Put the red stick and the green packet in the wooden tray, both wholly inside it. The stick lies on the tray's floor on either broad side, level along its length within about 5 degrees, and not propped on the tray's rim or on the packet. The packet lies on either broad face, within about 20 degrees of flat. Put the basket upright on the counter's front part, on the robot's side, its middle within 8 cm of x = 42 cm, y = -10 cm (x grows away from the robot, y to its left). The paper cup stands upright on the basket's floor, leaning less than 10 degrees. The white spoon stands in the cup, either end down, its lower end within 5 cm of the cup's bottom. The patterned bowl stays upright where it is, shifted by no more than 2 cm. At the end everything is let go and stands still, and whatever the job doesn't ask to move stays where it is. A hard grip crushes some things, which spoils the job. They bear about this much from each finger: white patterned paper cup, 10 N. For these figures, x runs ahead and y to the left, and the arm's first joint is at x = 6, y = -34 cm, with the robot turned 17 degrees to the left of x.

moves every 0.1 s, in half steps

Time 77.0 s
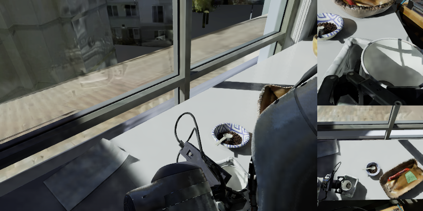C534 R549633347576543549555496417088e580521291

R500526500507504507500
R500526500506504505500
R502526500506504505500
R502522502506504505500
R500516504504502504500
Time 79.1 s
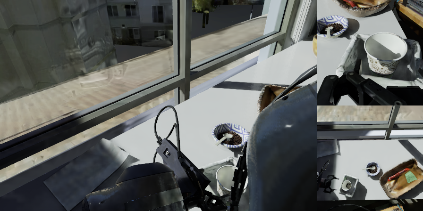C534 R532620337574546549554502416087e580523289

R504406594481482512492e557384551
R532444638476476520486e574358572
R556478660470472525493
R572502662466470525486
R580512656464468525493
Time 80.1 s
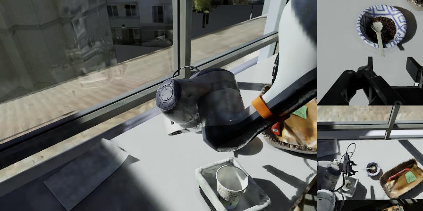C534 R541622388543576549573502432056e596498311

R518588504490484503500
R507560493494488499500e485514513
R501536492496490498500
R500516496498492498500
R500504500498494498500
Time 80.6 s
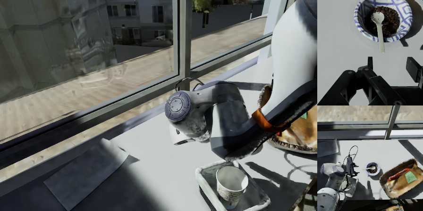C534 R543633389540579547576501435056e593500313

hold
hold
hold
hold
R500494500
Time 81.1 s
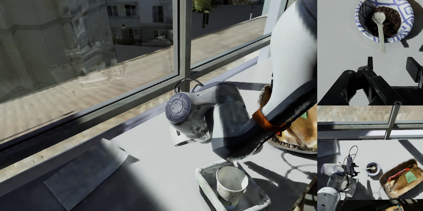C534 R544634389540578548577500437056e593501314

R500494498
R500494498
R502496498
hold
R504500498
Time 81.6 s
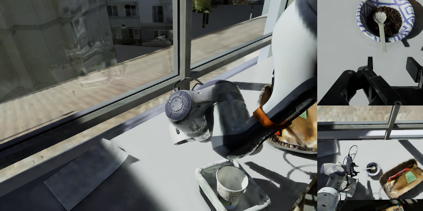C534 R543633389539579548578500437056e593500314

R506502497
R506502497
R515520511
R524538522
R529556534
R528568542
R524570542
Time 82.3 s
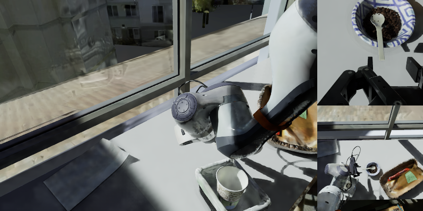C534 R548638393539579546577499436056e592502316

R519568538
R515562535
R511556531
R504542524504498502460
R499530516504498502460
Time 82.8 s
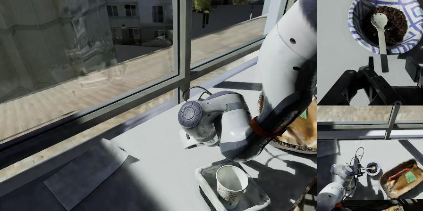C534 R552647397540579546577498437049e587506318

R495520512504498502460
R493512509504498502460
R493510509504500502466
R493510509504500502476
R495510508504500502485
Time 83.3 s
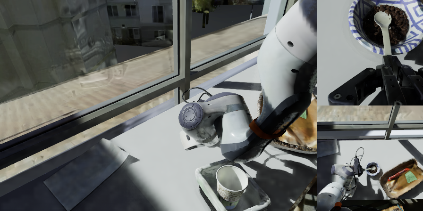C534 R552647398539579547578499437010e587507318

R495510508504500502490
R495492508504500502490
R495474508504502502490
R497448506
R496422502
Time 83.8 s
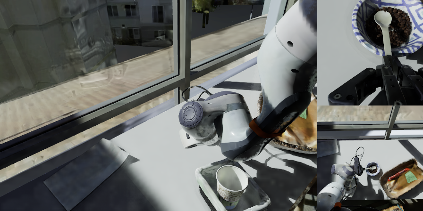C534 R551646399538579548578500438010e587506318

R498412498
R503408492
R509428487
R515450487
R519470484496500494490
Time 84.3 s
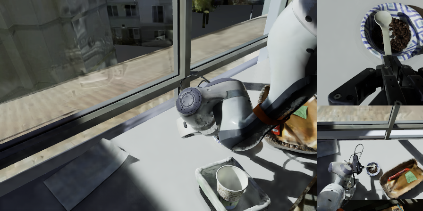C534 R549636400537579549578503437010e592501317

R521478486496500494490
R519482486496498494490
R515482489
R509484491
R506490496
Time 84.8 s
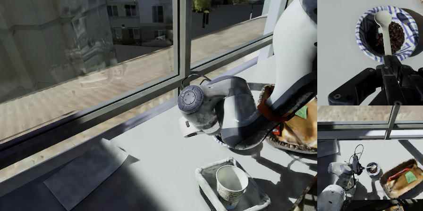C534 R551634399539579548578500437010e594499317

R502494498
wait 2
R498504502
R496504502
R496504502
R496504502
R496504502
R498504502
R498504502
R498504502
R498504502
R496504502
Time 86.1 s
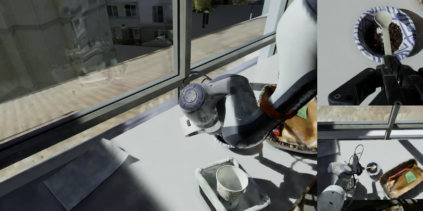C534 R551633398539579548578500438010e595498317

R496502502
R496502502
R494500503
R494500503
R494500503
hold
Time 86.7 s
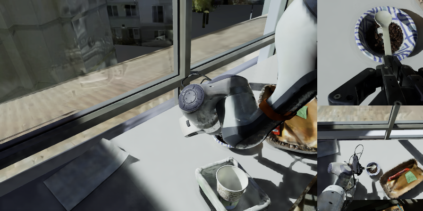C534 R551633398539579548578500438010e595499317

hold
hold
R499478488492500505490
R496456474487500509490
R494416450473498518490
R494380426462496525490
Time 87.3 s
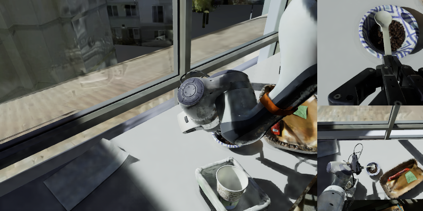C534 R548629397535582546579501438010e599496318

R502350402450494530490
R510334381443492533490
R514334360437490538490
R513342346435488540490
R510362335433486542490
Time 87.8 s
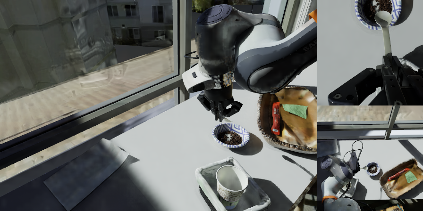C534 R544604383518596523580500440010e625482322

R507382327433484542490
R507412327437484540490
R505436329441484537490
R504458335445484535490
R502468339447486535490
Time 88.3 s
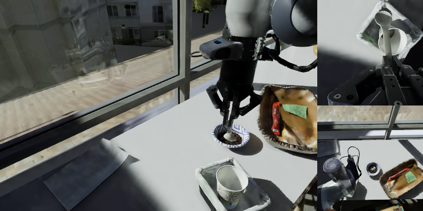C534 R541586354492599485584498445010e651479327

R501502367455488532490e568510520
R501532392462490529490e542508519
R506562431476492520490
R508580457485494513490
R506588477493496509490
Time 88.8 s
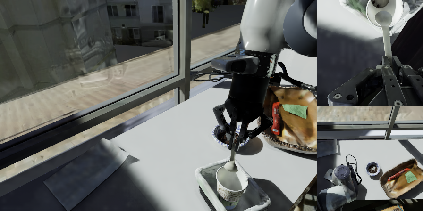C534 R541593339482593467586499448010e654479329

R503594488497496506490
R501598492498496504490
R499600494
R500594496
R500588500
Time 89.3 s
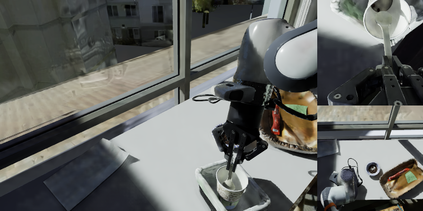C534 R541609337481592465586499448010e643479327

R500574502
R500562504
R500552504
R498546504
R496530504500498504525
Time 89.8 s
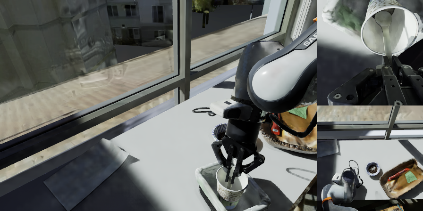C534 R541619337481592465586498449010e632480322

R495518506502498504525
R495508506502498504525
R494500504500498504516
R496498502500498504507
R496498500
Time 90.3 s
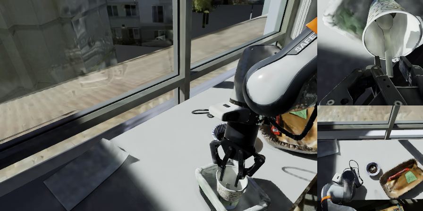C534 R541622337481592466586499449035e629481321

hold
hold
hold
hold
hold
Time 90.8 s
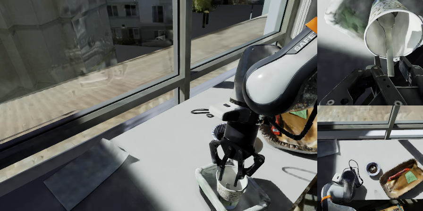C534 R541622337480592466586500450035e630480321

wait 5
R504478504500500500510
R507454507500500500510
R511412515498500500526
R513372517496502502518
R519346516492504503534
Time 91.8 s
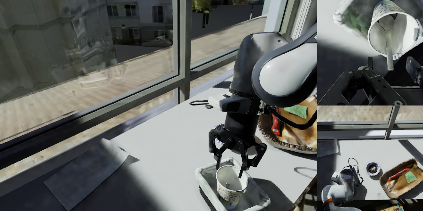C534 R541614341482593469587500452060e638480325

R523334516490506505525
R523354514492506503523
R523382510494504501514
R520426504498502498506
R518460500
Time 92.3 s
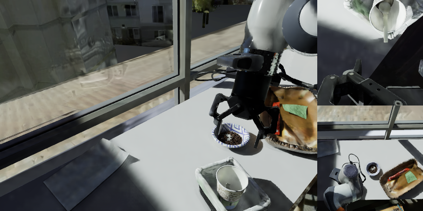C534 R542592343477591465587503451088e658480331

R516482501501502492500
R514492501501502492500
R514494503503504492500
R514494505503504492500
R510494505501502494500
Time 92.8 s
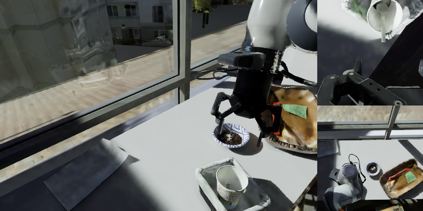C534 R544592343479592466587501450088e660480331

R506492503
R502492504
R500494502
hold
hold
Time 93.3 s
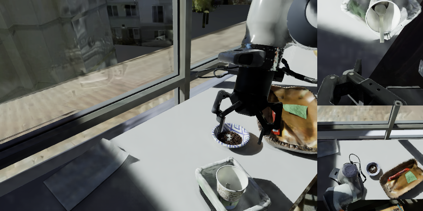C534 R544590343480592466586500450088e660481331

hold
hold
hold
hold
hold
